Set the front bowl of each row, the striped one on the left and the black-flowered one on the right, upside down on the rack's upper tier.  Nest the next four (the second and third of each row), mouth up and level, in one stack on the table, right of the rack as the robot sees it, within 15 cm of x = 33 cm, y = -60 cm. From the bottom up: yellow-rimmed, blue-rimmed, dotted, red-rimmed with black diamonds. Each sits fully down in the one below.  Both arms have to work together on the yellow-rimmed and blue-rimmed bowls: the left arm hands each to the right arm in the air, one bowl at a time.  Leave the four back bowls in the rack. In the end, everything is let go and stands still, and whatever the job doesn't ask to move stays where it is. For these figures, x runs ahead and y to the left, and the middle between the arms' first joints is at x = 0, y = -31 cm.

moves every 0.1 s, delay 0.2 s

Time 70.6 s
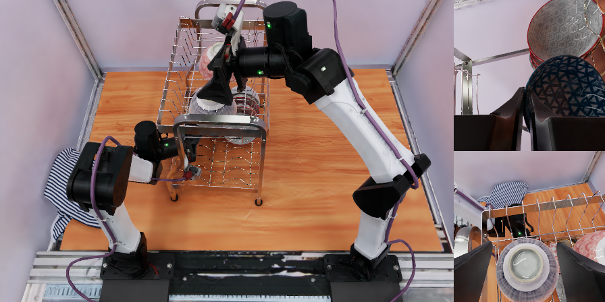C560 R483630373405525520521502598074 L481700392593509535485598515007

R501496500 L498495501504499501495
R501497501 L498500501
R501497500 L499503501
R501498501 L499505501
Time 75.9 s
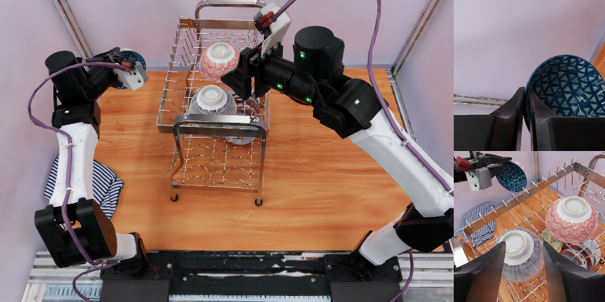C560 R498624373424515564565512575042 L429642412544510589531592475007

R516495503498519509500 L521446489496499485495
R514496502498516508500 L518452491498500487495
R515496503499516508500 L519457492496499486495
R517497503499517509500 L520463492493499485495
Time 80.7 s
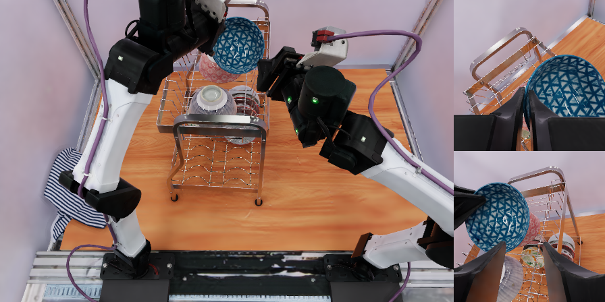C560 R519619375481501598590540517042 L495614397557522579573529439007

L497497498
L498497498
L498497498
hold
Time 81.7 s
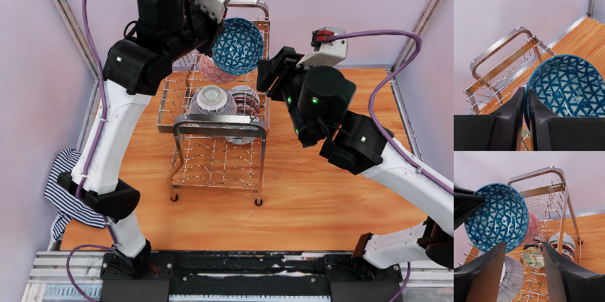C560 R519620375480501598590540518042 L495614396557522579573529439007

R488510527500496504500
R487505523500496504500
R489498519501496505500
R492494518502498505500
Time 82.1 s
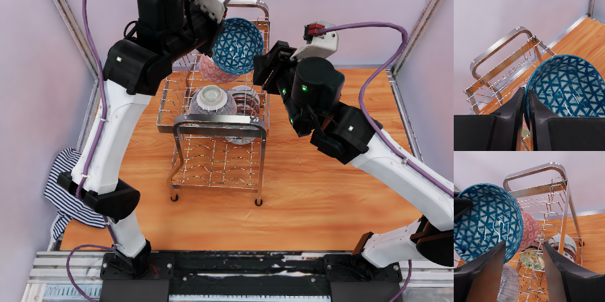C560 R517625383479503598590540518042 L495614396557522579573529439007

R494491516502498505500
R496486513503499505500 L500502501
R498484512503500505500
R499484512503500504500
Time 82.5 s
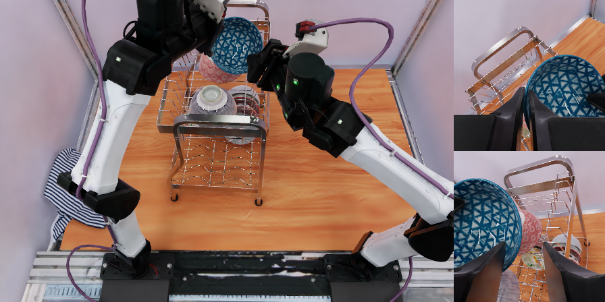C560 R514628387476505597589541520042 L494613396557522580574530439007

R499483512503500504500 L501502501
R499483512504500504500 L501502501
R500483509504501504500
R501484506503501504500 L501502500
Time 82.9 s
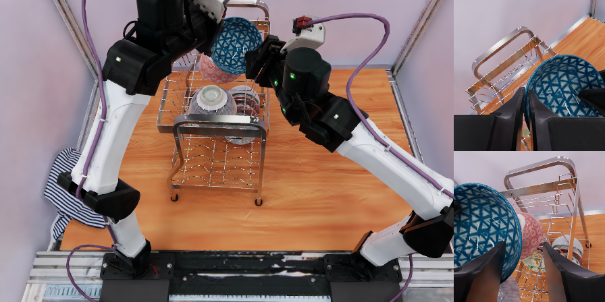C560 R513628390475505597589541520042 L494613396556522580574530440007

R501483504504501505500 L502502500
R502482504504501505500 L502501500
R502483504503501504500
R502484504503501504500
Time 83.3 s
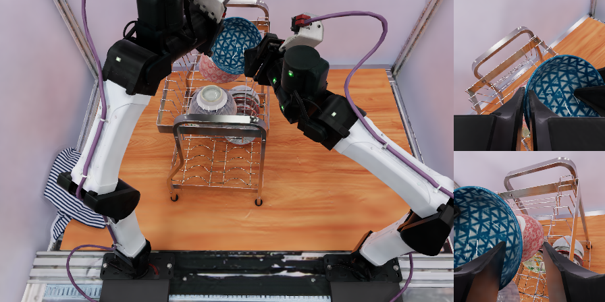C560 R512628391475505597589541520042 L494613396556522580574530439007

R502485503503501504500
R502491502502500503500
R501496501
R500498500
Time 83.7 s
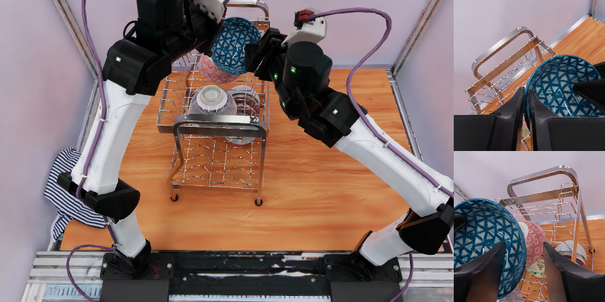C560 R513625392476502597588543521042 L494613396557522580574530439007

hold
hold
hold
hold
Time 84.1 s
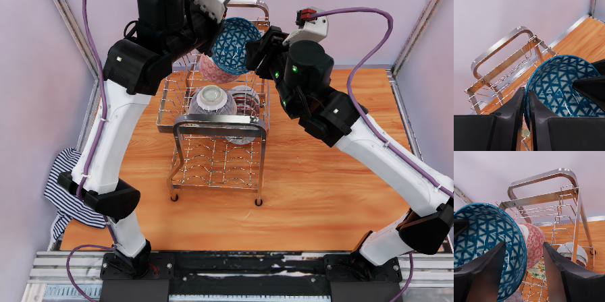C560 R513624393476502597587544521042 L495614396557522579574530439007

hold
hold
hold
hold
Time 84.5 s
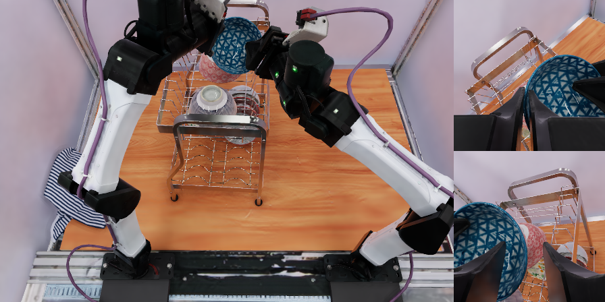C560 R513624393476501597587544521042 L495614396557522579574530439007

R501498500500500500492
R503497500500500500492
R502498500500500499460
R502501501499500499465
R502502501499500499478
R500502500499500499495
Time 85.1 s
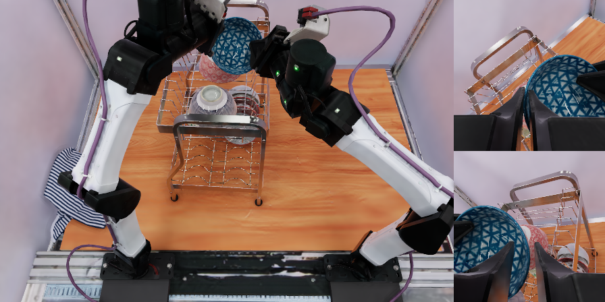C560 R513623392476501597587545521014 L495614396557522579574530439007

R501502500499500499495
R501502500499500499495
R501502500 L500501500500500500537
R501502500 L500500500500500500537
L500501500500500501531
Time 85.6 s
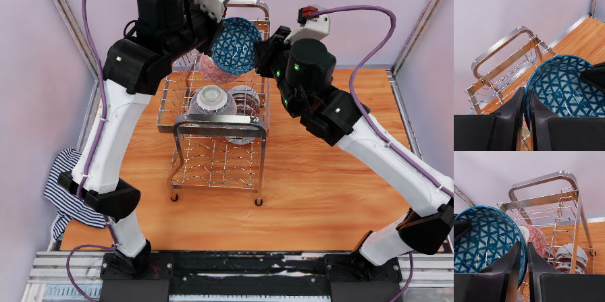C560 R513623392476501597587544521005 L494614396557522580574530439009

R501496501 L500503499
R501492500502501503496 L500504499
R501491500503501503496 L500506500
R502492500503501503496 L500507500
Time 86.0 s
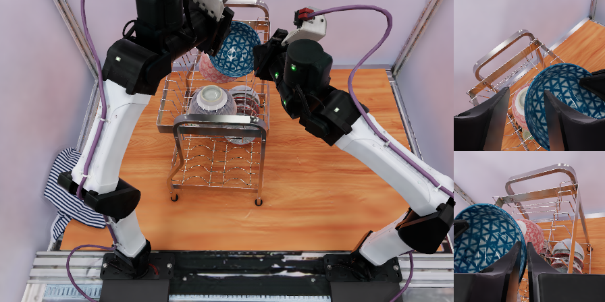C560 R513626392475505597588542521005 L495612396557520580574530440043

R502492500503501503496 L496503491
R501493500502501503496 L491500483
R502494500 L482494472
R502496500 L473487464501500502500
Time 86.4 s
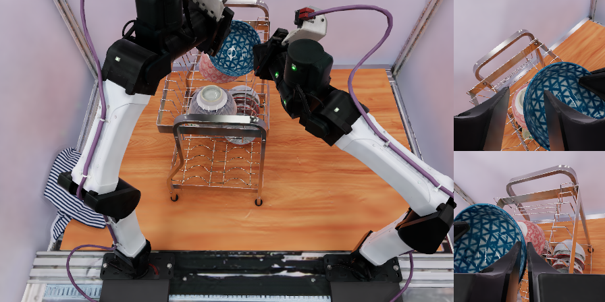C560 R513625392475503597588543521005 L495613396557521580574530439043

R502497500 L473487466
R501498500 L466496473503502504500
L462508483502503508500
L459519490502505511500
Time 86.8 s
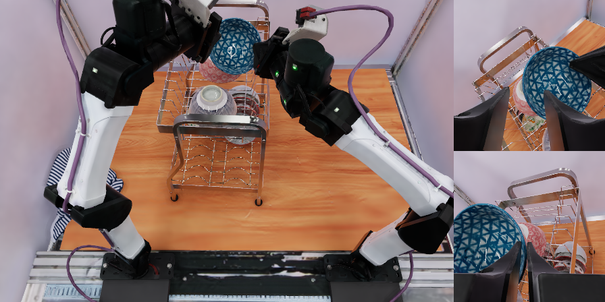C560 R513624393476502597588543521005 L489607386558518579574530439043

R507497498 L458521498504505512500
R513495497 L462525500505508512500
R519493495 L465524503506509511500
R516493494 L479515504506509508500
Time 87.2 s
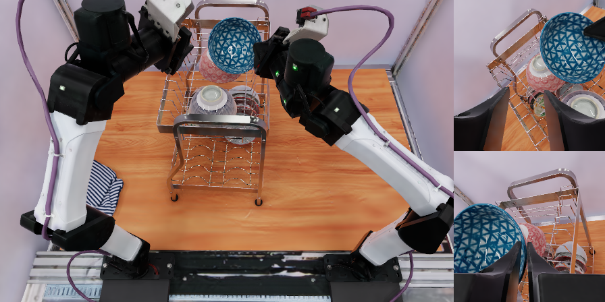C560 R514624393476502597588544520005 L474611382557522579571537440043

R522495490499497498496 L483516506506509508500
R526500489497496497496 L482520509507510508500
R532504488495496495496 L474529512506509509500
R524509490495496495496 L478521510506507507500
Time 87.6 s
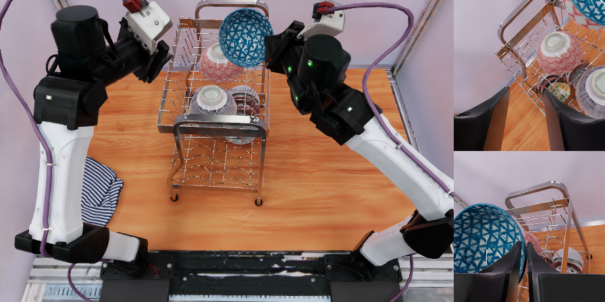C560 R520619393479499598587546520005 L464617383558524578565544438043

R524518488493495494496 L484521509507509507500
R524526488492494493496 L486524509507511508500
R530534488490494492496 L480532511507510509500
R522532490490495492496 L484525510505508507500
